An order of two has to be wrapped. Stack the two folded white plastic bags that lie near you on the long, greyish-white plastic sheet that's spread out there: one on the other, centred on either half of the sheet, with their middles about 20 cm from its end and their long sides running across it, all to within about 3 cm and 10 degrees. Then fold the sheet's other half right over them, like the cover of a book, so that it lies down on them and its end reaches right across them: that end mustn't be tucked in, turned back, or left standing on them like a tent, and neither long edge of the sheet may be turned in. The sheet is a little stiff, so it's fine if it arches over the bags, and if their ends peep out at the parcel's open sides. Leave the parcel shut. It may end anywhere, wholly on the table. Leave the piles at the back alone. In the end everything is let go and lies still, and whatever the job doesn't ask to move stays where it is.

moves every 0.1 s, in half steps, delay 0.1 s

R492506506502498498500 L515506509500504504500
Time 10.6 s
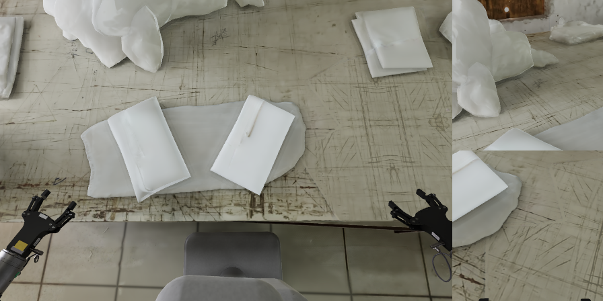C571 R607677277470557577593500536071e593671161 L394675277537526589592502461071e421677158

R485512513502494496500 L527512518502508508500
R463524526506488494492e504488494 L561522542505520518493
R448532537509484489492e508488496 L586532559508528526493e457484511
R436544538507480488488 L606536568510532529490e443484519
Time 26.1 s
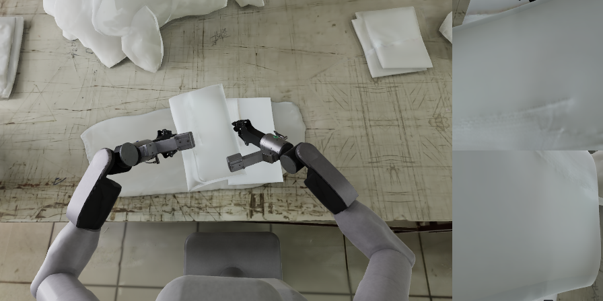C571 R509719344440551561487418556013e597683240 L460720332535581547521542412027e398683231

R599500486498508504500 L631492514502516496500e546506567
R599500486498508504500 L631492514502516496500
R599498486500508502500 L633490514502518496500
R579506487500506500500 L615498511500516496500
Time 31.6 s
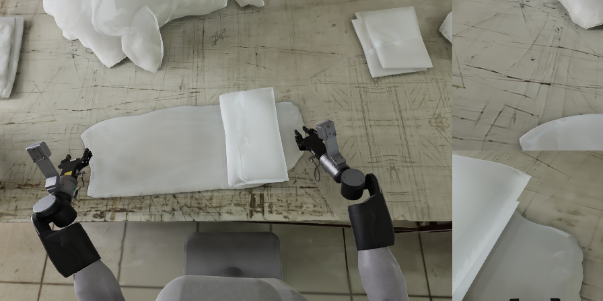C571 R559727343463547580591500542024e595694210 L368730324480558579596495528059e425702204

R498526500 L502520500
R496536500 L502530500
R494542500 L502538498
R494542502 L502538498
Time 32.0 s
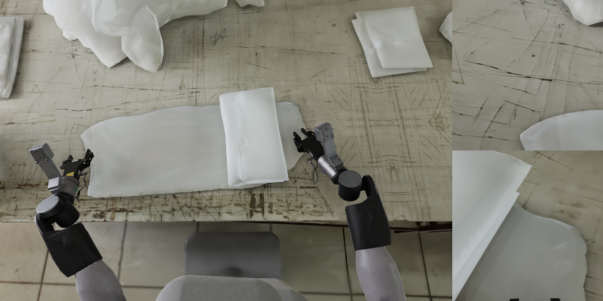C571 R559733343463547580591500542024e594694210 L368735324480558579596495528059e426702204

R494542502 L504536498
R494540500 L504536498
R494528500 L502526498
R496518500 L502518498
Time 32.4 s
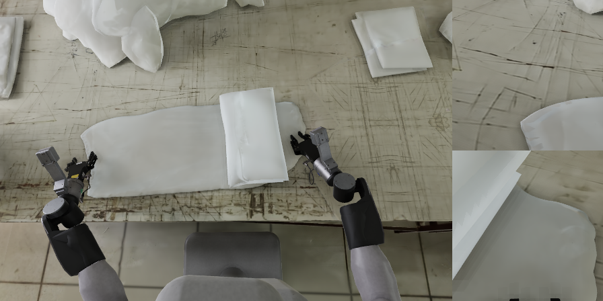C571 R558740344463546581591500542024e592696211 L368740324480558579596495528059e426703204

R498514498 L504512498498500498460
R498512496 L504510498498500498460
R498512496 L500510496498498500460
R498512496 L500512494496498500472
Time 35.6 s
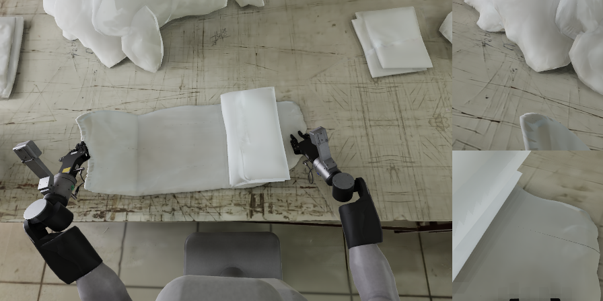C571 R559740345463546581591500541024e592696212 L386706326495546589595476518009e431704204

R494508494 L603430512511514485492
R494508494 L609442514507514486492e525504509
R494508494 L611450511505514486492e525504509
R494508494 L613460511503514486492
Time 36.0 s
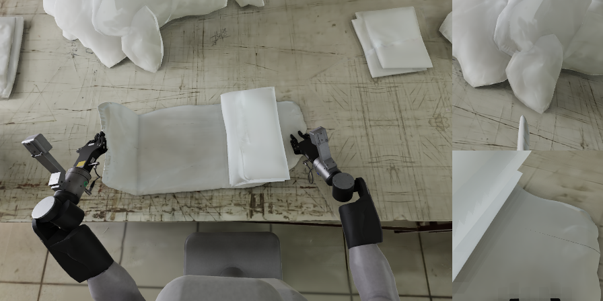C571 R559740345463546581591500541024e592696212 L409694328511541591593464505009e437705207

R494508494 L613462513503514484492
R496508494 L615464515503514484492
R496508494 L613466515501512486492e494500502
R496508494 L613474513498512494492e484500507
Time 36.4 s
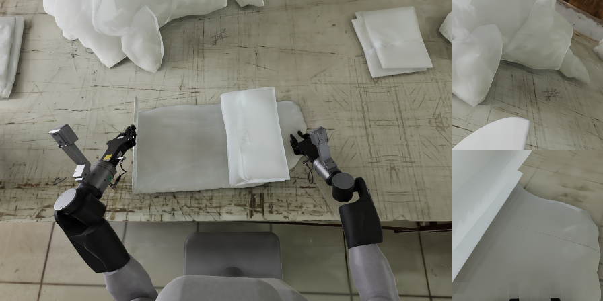C571 R558740345463546581591500542024e592696212 L432688331525538589588452496009e443705210

R496508494 L613476513496510502492
R496508494 L615474515494508502492
R496508494 L621474517494508500492e527498542
R496508494 L619482517496506502492
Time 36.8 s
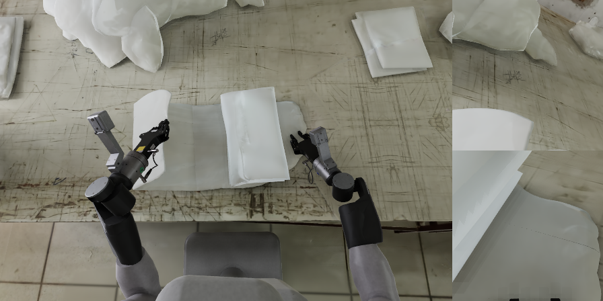C571 R558740344463546581591500542024e592696212 L456685333532542585587451492009e445705214

R496508494 L621488517496506500492
R496508494 L623488517494504502492
R496508494 L621486517494502504492
R496508494 L623488517e520488541
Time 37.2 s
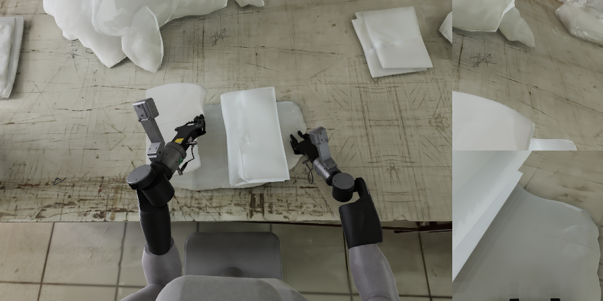C571 R558740344463546581591500542024e592696212 L485684336534548581587452491009e457703222

R496508494 L621494515498500504492e499490546
R496508494 L615512515497500510492
R496508494 L615518515496500508492
R496508494 L613530515496500506492e497482556
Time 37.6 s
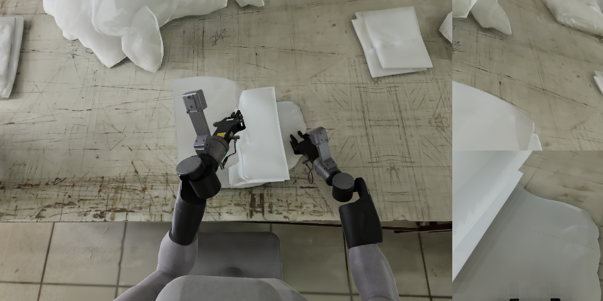C571 R558740344463546581591500542024e592696212 L508685339533550580588454492009e460701230

R496508494 L611534517498500508492e492476565
R496508494 L605542518501498510492
R496508494 L603542518503498510492
R506490496 L589546517502498508492e496458574
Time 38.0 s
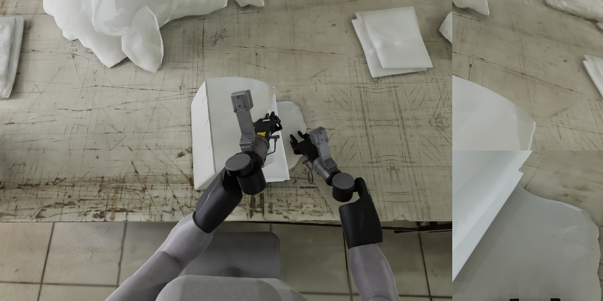C571 R558740344463546581591500542024e592696212 L533693341532553579590457492009e461696241

R518472497 L573546518502498508492e497452576
R550446495 L545554519503498510492
R576422493 L531556518502498508492
R605422480 L527556512498496506492e499458550
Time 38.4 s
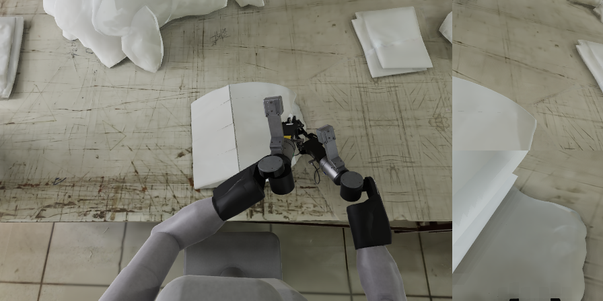C571 R564734343462548579591502542024e596693210 L549704342531554578591460492009e461688254

R618434467 L523550513500496506492e500442562
R626442460 L511528517504498506492
R624442459 L503512516504500506492
R620444461e532460466 L499502510
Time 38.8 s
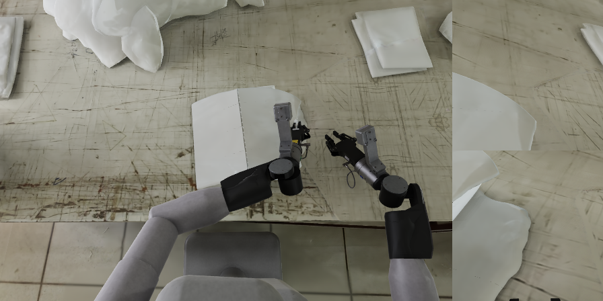C571 R589720335462547580590502543024e607683202 L554715343529556577592462493009e461679263

R616448463e524466472 L495492510e497478518
R585460475 L494492508e497484514
R555472487 L491492511
R524486495 L490494509
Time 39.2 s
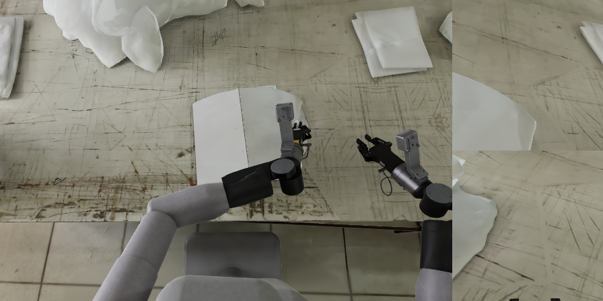C571 R605713329462547580591501542024e611678198 L555715343529556578592463492009e461676266

R510490499 L490496509
R500492502 L492498506
R500490502 L494498504
R500490504 L496498504
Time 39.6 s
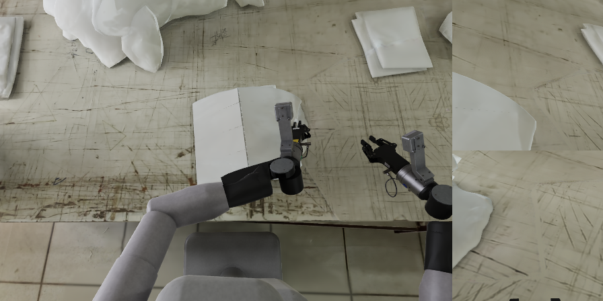C571 R608713329463548580591501542024e612677198 L554714344529555578592463493009e461676266

R500490504
R498492502
R498496502
hold
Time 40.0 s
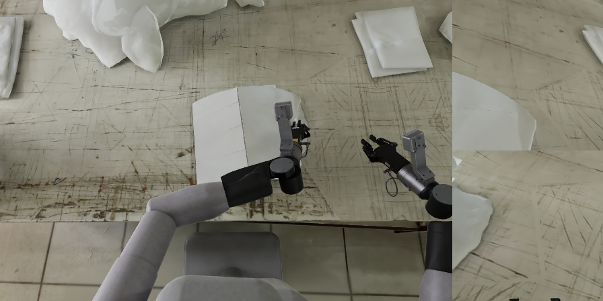C571 R607712329463547580591500542024e612677198 L554714344529555578592463493009e461676266

hold
hold
L500500500500500500524
L500500500500500500524
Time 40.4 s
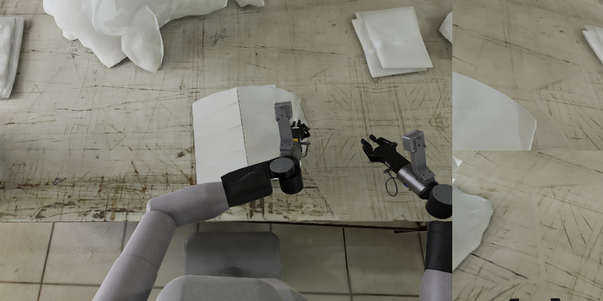C571 R607712329463547580591500542024e612677198 L554714344528555578592463493013e461676266

L500500500500500500519
hold
hold
hold
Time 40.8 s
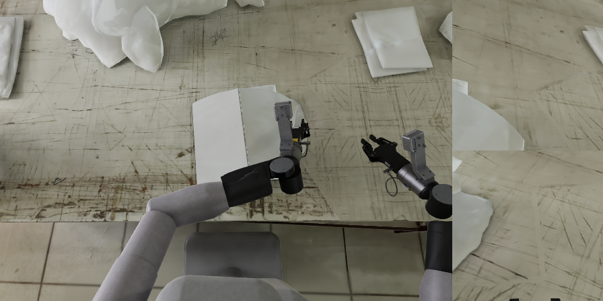C571 R607712329463547580591500542024e612677198 L554714344528555578592463493032e461676266

hold
L500490496
L500480494
L497458490500500498509
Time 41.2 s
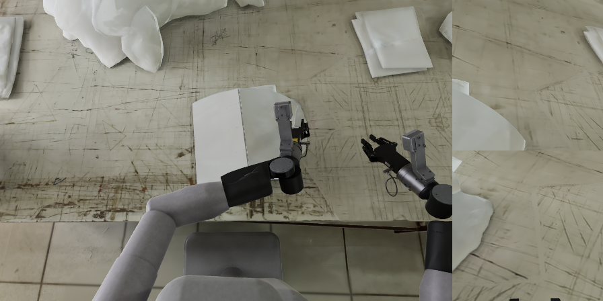C571 R607712329463547580591500542024e612677198 L554713344528555578593463493032e460676266

L491440487500500498509
L457438485503500490507
L423446483505502480500
L391462482502500474500
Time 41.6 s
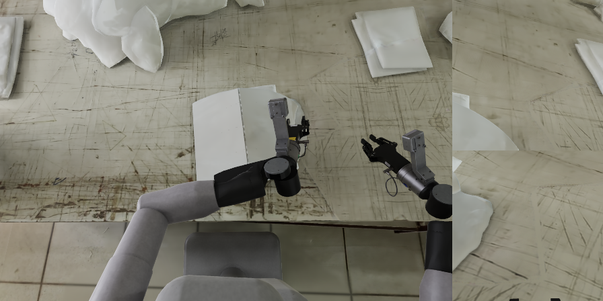C571 R607712329463547580591500542024e612677198 L545701341532552579589456493041e448676266

L385464479502500472500
L380464477502500472500
L378464477502500470500
L385466481502500472500e381516419
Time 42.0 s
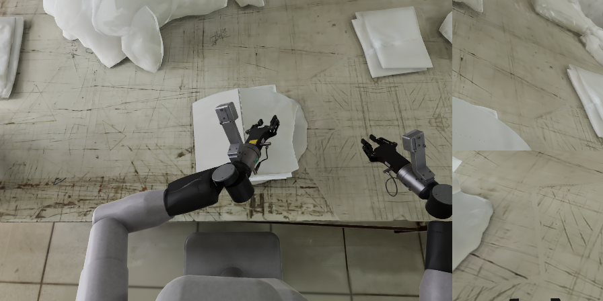C571 R607712329463547580591500542024e612677198 L525693337542543580579440491041e425679260

L391470482503498476500e397512414
L423484485499498482500
L449492489499500490500
L478494493
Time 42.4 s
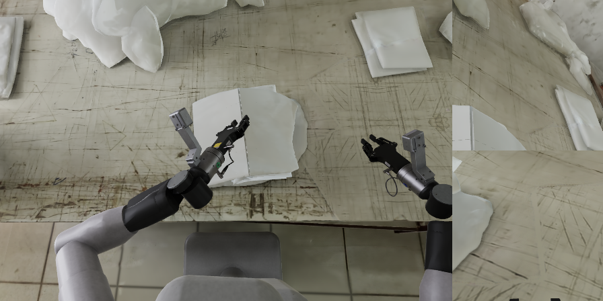C571 R607712329463547580591500542024e612677198 L507688334548535580569428491041e406680247

L492500496
hold
hold
hold
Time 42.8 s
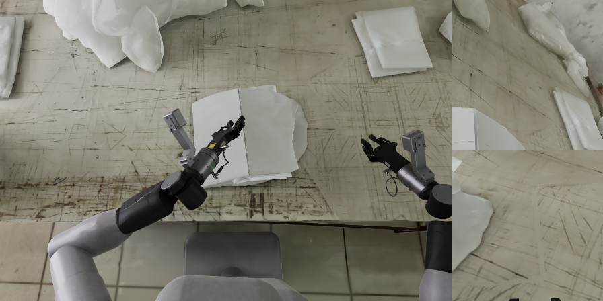C571 R607712329463547580591500542024e612677198 L504687334548535581568428491041e404680245

hold
hold
hold
hold
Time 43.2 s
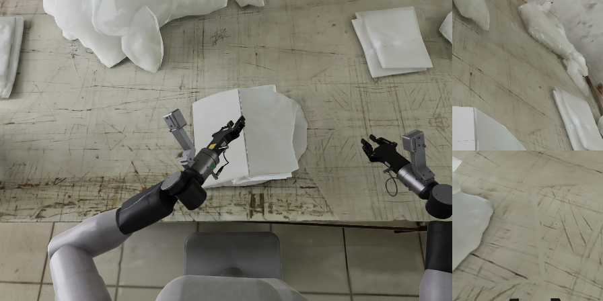C571 R607712329463547580591500542024e612677198 L505687334548535580568427491041e404680245

hold
hold
hold
hold
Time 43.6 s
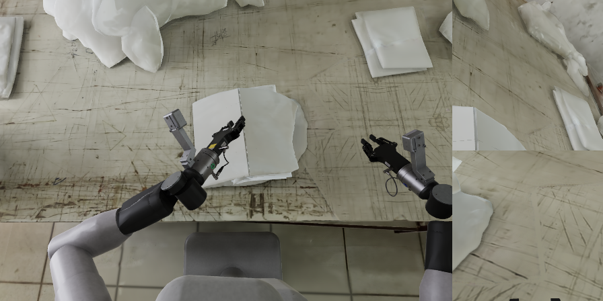C571 R607712329463547580591500542024e612677198 L505687334548535580568427491041e404680245

hold
hold
hold
hold
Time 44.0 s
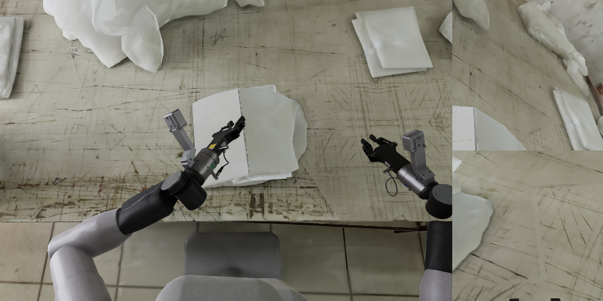C571 R607712329463547580591500542024e612677198 L505687334548535580568427491041e404680245

done
